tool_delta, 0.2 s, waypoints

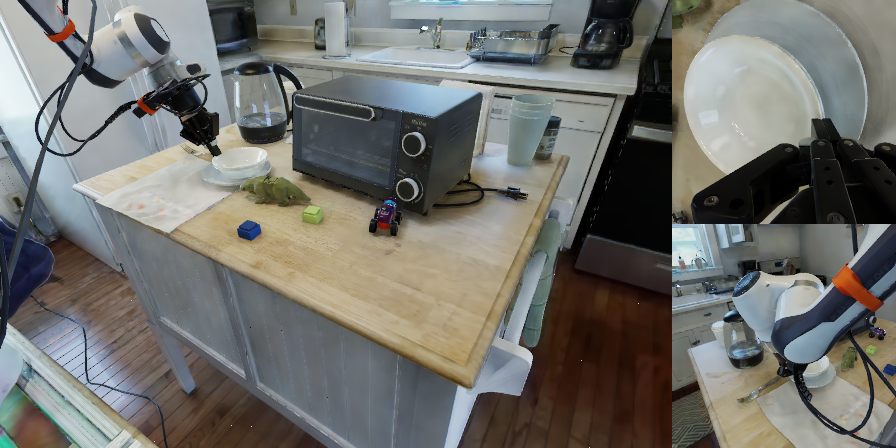R -323 356 898, 41 90 -16, -84 44 31, 3. Camera 413, -2 55 84, 100 4 0

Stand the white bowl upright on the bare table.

R499485471500500500497
